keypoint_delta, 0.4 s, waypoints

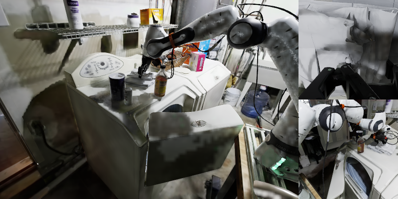R -31 396 965, -21 95 21, -43 10 -90, 47. Camera 435, 3 53 85, 100 -5 0

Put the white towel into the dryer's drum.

R479526467504489507540493580
